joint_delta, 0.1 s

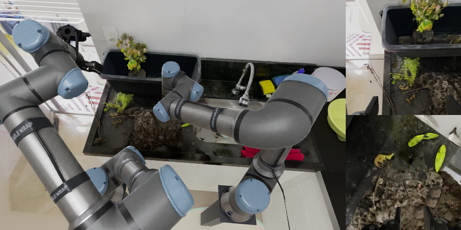R joints -37 -103 -108 -58 91 109, 427 43 118, -1 1 -100, -83 -55 0, 34. L joints -45 -52 -109 -86 70 42, 372 359 443, 50 2 -86, -2 -100 -3, 88. Camera -159 -3 993, 54 3 -84, 7 -100 1

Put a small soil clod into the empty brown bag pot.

R525529397572493644501 L500500500500500500501
